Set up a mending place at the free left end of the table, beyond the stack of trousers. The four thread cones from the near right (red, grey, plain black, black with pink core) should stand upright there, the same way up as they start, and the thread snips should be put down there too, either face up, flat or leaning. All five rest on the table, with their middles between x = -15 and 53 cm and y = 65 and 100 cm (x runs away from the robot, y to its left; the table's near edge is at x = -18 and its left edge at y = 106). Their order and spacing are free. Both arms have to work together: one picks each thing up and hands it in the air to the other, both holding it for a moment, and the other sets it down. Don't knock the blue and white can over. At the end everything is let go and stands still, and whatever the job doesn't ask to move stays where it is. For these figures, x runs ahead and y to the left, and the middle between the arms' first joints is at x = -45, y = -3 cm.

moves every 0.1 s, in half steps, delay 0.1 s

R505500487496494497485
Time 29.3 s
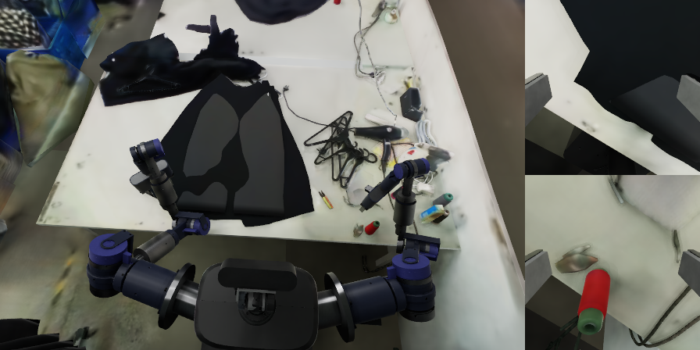C562 R622801372498600500578501562090e647788323 L387799389499600503581499559090e418789345

R508498476497490495485
R514498460494484492494
R519496447490478489500e547482486
R521496443489478487500e554478487
R525496441490478485500
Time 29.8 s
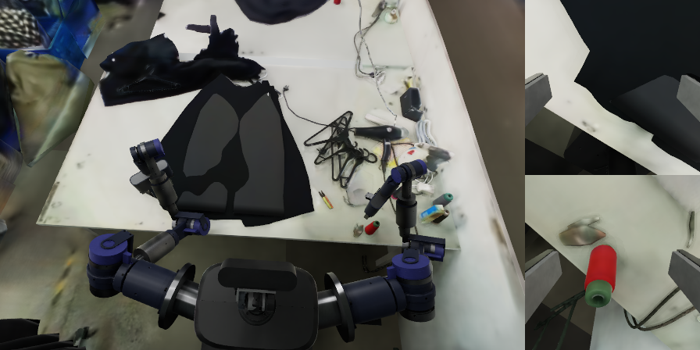C562 R625800360507599492567501574075e652787321 L387799389499600503581499559090e418789344

R518498454492482488500
R511498468495486494500
R506498486498492496500e530482494
Re526482499
R502498504
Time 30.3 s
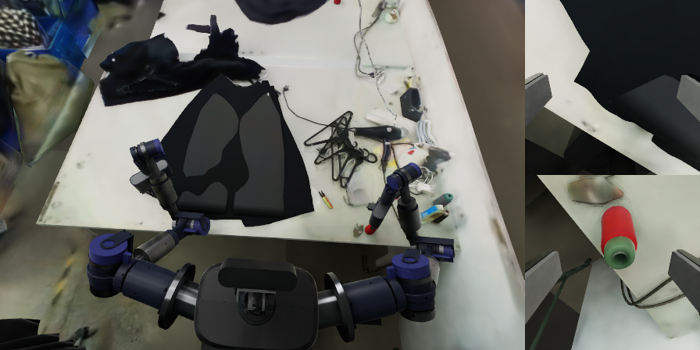C562 R628801352515598488559501581075e658784319 L387799389499600503581498559090e418789344

hold
hold
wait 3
R504516500501502502488
R508532498501502502488
R510542497500500500495
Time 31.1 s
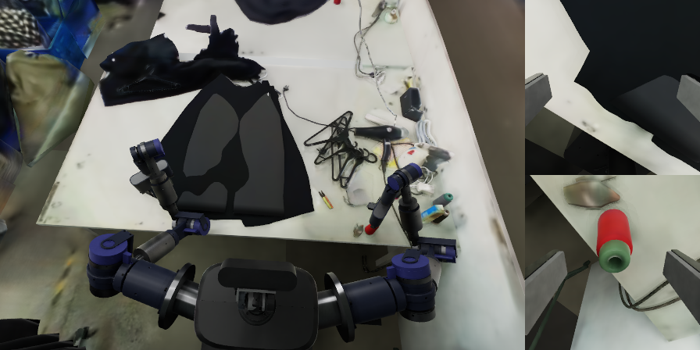C562 R628803353513599489560501580065e661784316 L387799389499600503581498559090e418789344

R510546497e547486459
R509544496500500500488e549480463
R510536493500500500488
R505520496500500500495
R502506499
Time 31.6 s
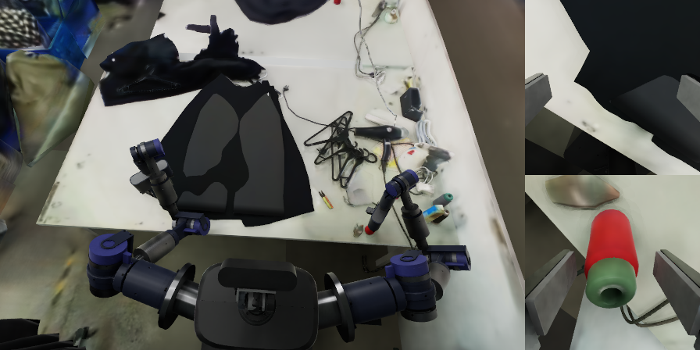C562 R630813351513599489560501580053e668782309 L387799389499600503581498559090e418789345

hold
hold
hold
R500500500500500500460 L510494511504506500488
R500500500500500500460 L521488521508514503488
R500500500500500500462 L537478535513522505495
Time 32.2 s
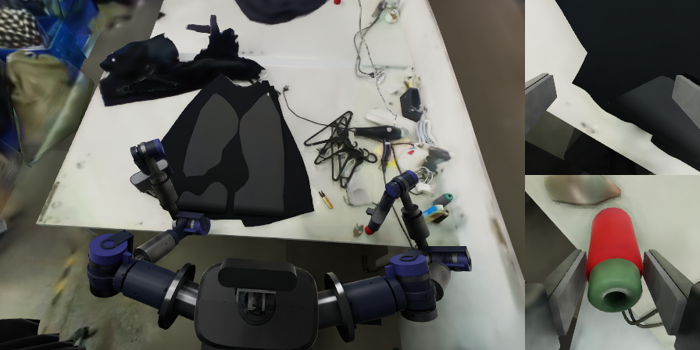C562 R630813352513599489560501580038e669782308 L388798391499600506583498555080e420788344

R500500500500500500462 L551472546520530504500
R500478500500500500462e512480516 L566466555524536504500
R500458500e513472531 L576464556527540505500
R492438506 L582466554529542504500
R483426511500496500490 L583468548528542502500
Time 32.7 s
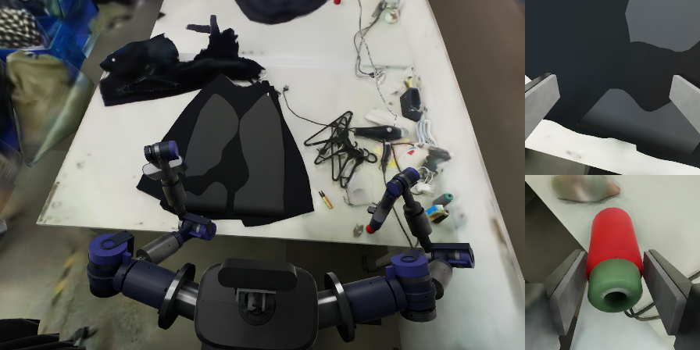C562 R630805352514598489560501580038e668779315 L406789405501596529597492524079e426787342

R464436522502490499490e472472580 L589472541528542502500e497514479
R449450532502486499490e469468582 L593474537527542500500e483520479
R426466545500478500490 L596480529526542499500
R407478556500474500490 L600480523526542499500
R391482564500470500490 L606486513527544496500e482526467
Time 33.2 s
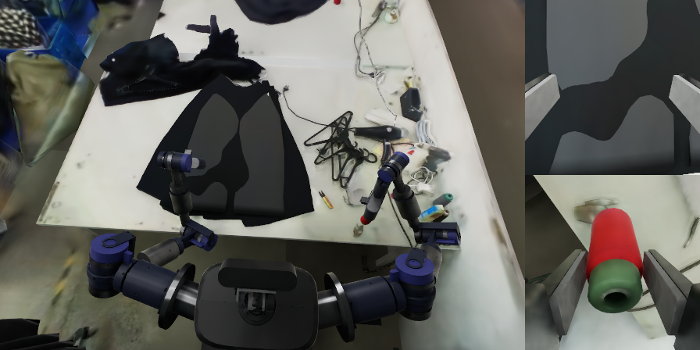C562 R615794361516598491547501588038e656773335 L431782414516586549598491482079e427791335

R386484567501470502490e420464588 L610488507525542492500e466532467
R383484566501468502490e421458580 L614496496524542490500
R384482567502468499490 L622498490524544490500
R383484566502470499490 L625506477521542488500e469534450
R383484566500470500490 L627506469520540486500e455534453
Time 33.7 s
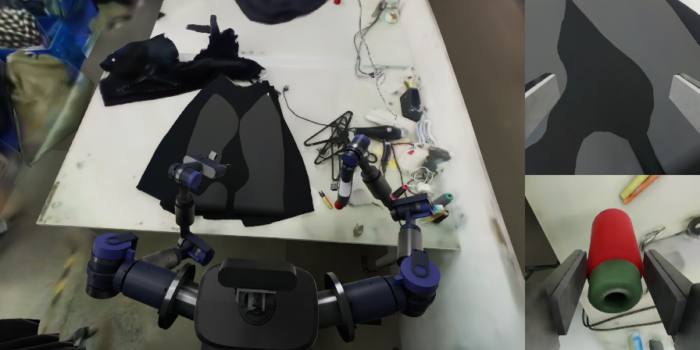C562 R585790378518598496520501598038e633765354 L464780413546570555582491443079e423798324

R383484566500468500490 L624512462520540486500
R383484566502468499490 L627514459519540484500
R383484566502470499490e372484520 L627514459518540482500e457522467
R382484564500470500490e350502502 L627514459517540485500e443518488
R392486552498474501490 L620518464518538487500
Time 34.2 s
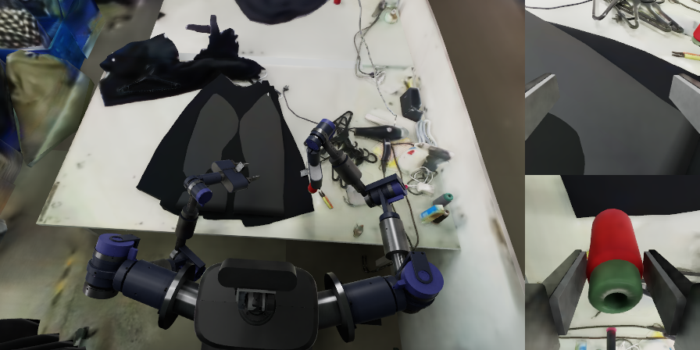C562 R555786397518598502490500599038e605757363 L497783403573552544554495416079e415804315

R403488547500476500490 L622516468517536485500
R426492536500482500490 L609520483511526490500e478496524
R445494524501488502490 L598526499505516493500e478492542
R472496511 L568526512505508497500
R489498501 L550522511
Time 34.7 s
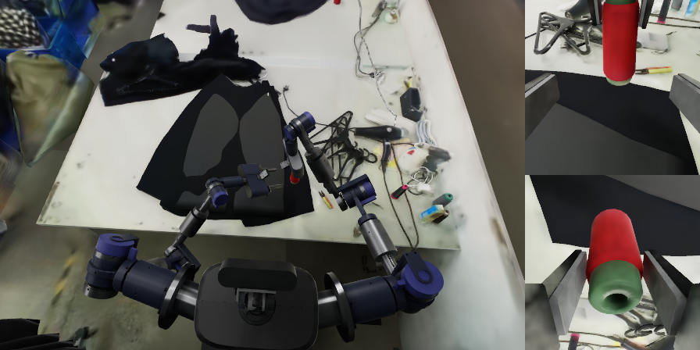C562 R539785405517598504475500597038e581757359 L523789399585542531535499406079e410804318

Re485506492 L526510507e491494522
Re485506492 L507502501e483496519
L497500504
hold
hold
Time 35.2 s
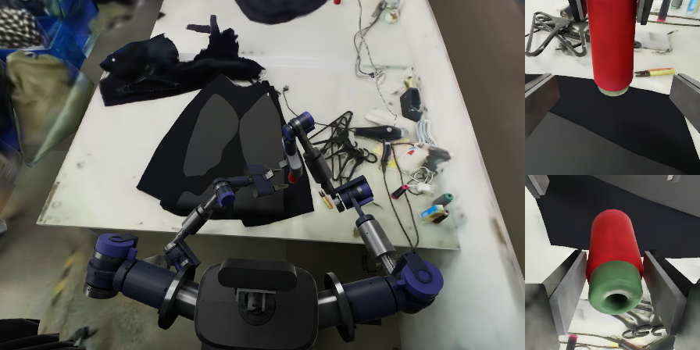C562 R538784405517598504475500597038e578757358 L527790400585542531535500406079e409803320

hold
hold
hold
hold
hold
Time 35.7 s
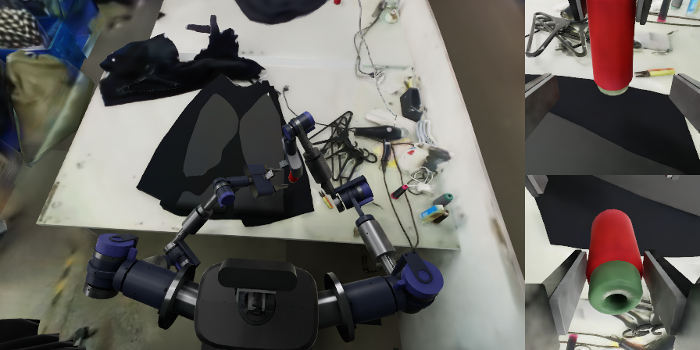C562 R538784406517598505476500597038e578757358 L527790400585542531535500406079e410803321

L517508507500500500489
L536514514500500500489
L548516517e503484534
L553518521e499480545
L541520520
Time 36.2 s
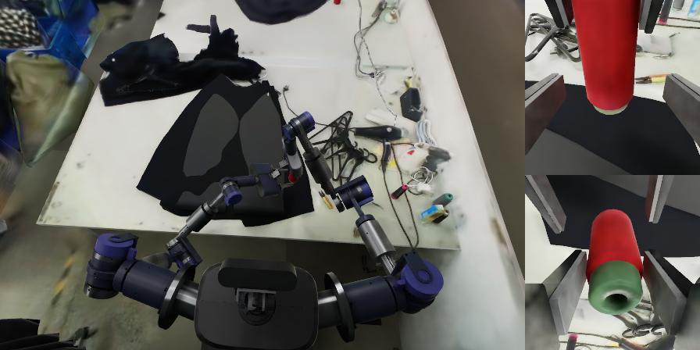C562 R538784406517598505476500597038e578757358 L536794404585542531535500406069e411801325

L536516514
L520510508499502498460e492490524
L507502501499502498460e478492528
L497500504500500500460
L498500501498498501460
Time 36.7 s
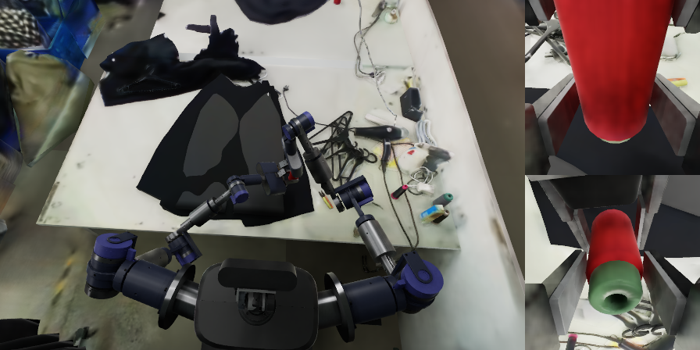C562 R538784405517598504475500597038e578757358 L541796406586542531534500406046e410798331

L500500500498500501460
L500502500500500500460e482494518
Le482494518
hold
hold
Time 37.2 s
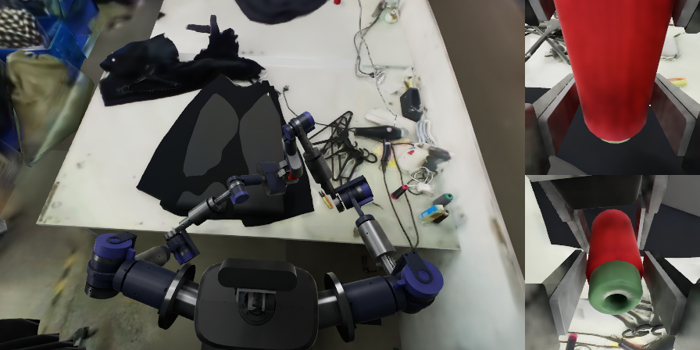C562 R538784406517598505475500597038e578757358 L540796406585542531534500406046e409797333

hold
hold
hold
hold
hold
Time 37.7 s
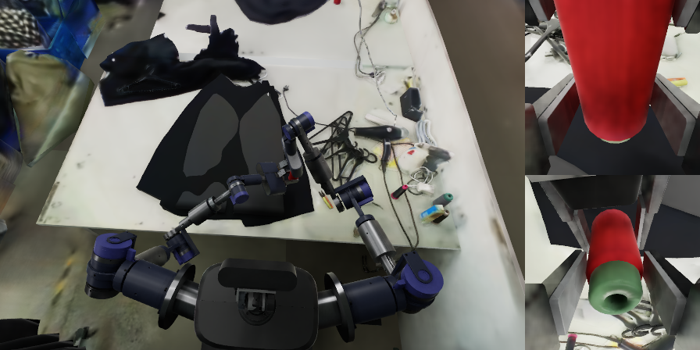C562 R538784406517598505475500597038e578757358 L540796406585542531534500406046e409797333

hold
R500502500500500500530
R500502500500500500530
R500500500499500498523
hold
R518496505e497510493 L481500507500496500490e477498511
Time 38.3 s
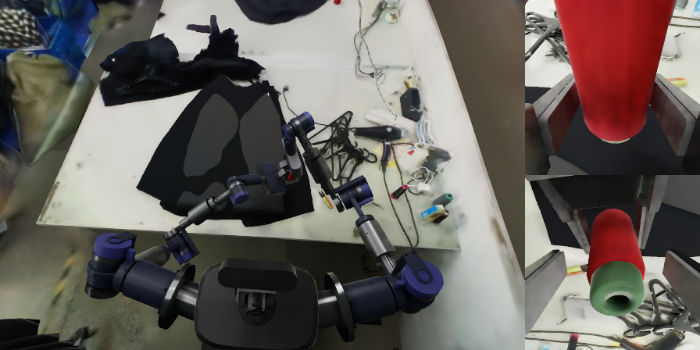C562 R538784405518598504476500597068e579758358 L540796406585542531534499406046e407798333

R538494510e509512496 L462498514500494500490e464502508
R565496511 L436500524501490502490
R588496511498502501500 L416500529500486500490
R608508503499504503500 L396500537500482500490
R621520493500506504500 L383500543500480500490
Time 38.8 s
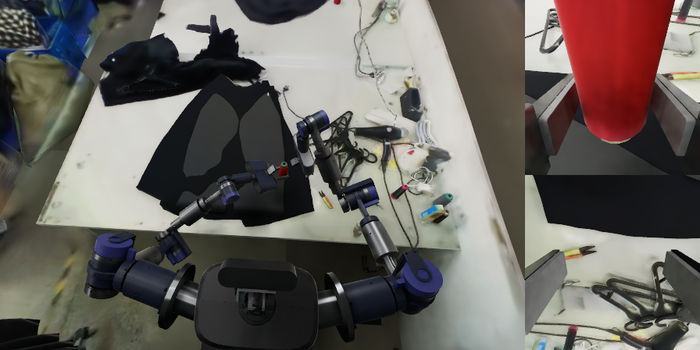C562 R556783408516599504476500597068e588762358 L523795412582542540544499410046e398800331

R626530485498508505500e587552478 L380500545500480500490
R573518491499506503500e554528487 L428500526498488501490e471510481
R573520489499506503500 L428500526498488501490
R552512493e549514492 L451500517500492500490e479506488
R576520488498506501500 L428500526501488502490
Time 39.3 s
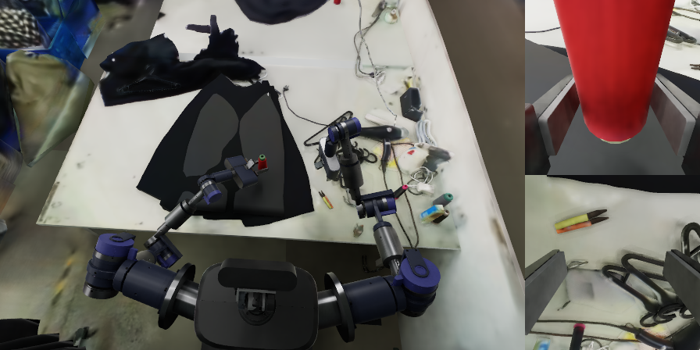C562 R579789404513599502481500598068e607770354 L500795421575543550556499417046e386802326

R551512491e550512489 L451500517500492500490e475504490
R574518488499506503500 L428500526500488500490
R606522484498506505500 L398498536500482500490
R629524482498508505500 L376500547501480502490
R627516483498508505500 L379500543500480500490
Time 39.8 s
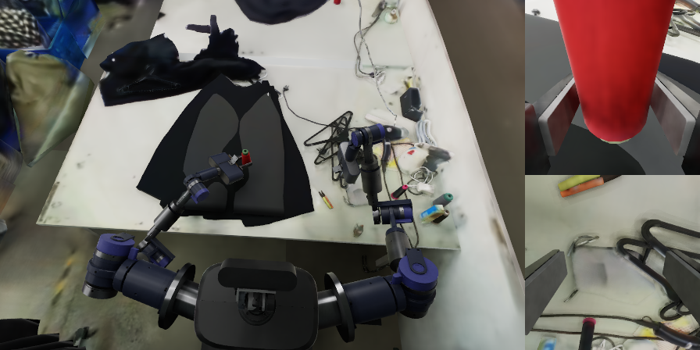C562 R601793401509600502485500599068e626774349 L478794429568542559566500425046e376803322

R627512483498510505500 L378500541500480500490
R626498485498510505500 L378502541500482500490
R627486487498508505500 L379502543500482500490
R628486489498508505500 L379502543500482500490
R628490489498508505500 L378504541498482501490
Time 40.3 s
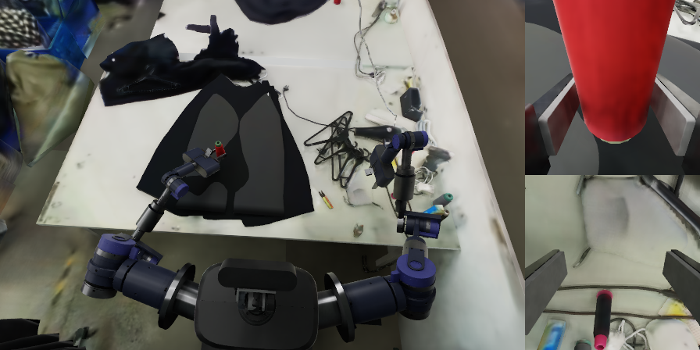C562 R634792398504600500492501600068e649774339 L446795440557542570578499437046e363802318

R626506490497508504500e589476455 L378504541499482503490
R626518490499508503500e586478447 L378506541501484502490
R615524489 L378506541500484500490
R599526490499504503500 L377508540500484500490
R572522492 L377508540500484500490
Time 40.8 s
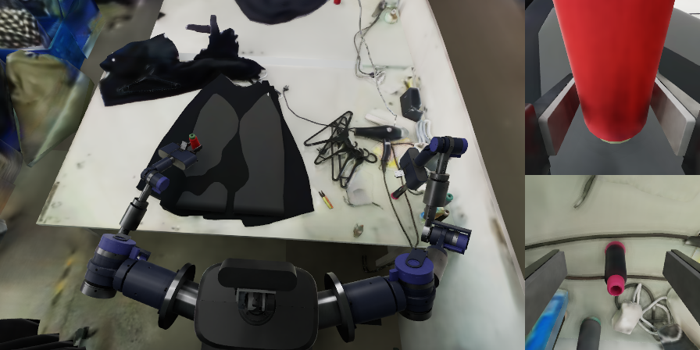C562 R664797395501600499496501600067e666770329 L414796451545543578587499450046e351798315

R553518494 L377510540500486500490
R527510496 L377510540500486500490
R508504498 L377512540500486500490
L379514539500488500490
L379514539500488500490
